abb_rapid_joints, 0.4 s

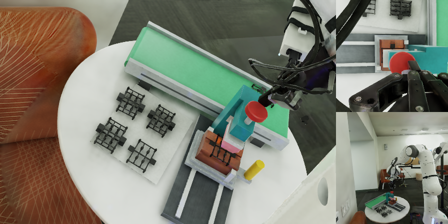R joints -3 8 -45 -131 27 139 59, 393 -373 219, 22 10 -97, 79 -60 12, 0. Camera 0 197 702, 52 -50 -69, -30 -86 40
MoveAbsJ [-2.6,7.9,-45.2,-131.1,26.6,138.5,58.7], vmax, fine, tool0;
g_MoveTo 0.4;

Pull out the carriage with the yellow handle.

MoveAbsJ [-8.5,13.3,-46.6,-121.8,29.3,129.7,53.4], vmax, fine, tool0;
g_MoveTo 0.1;
